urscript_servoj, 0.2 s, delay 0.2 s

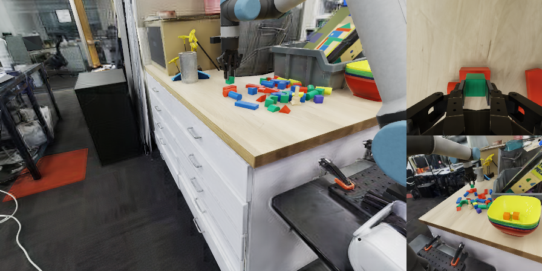R joints -184 -55 72 -108 -90 -14, 730 86 83, 1 0 -100, 18 -98 0, 28. Camera -101 582 303, 81 -34 -47, -42 -91 -6
servoj([-3.2087, -0.9537, 1.2567, -1.8824, -1.5676, -0.2464])
rq_move(172)

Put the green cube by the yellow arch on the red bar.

servoj([-3.2058, -0.9438, 1.2686, -1.8983, -1.5692, -0.2461])
rq_move(254)
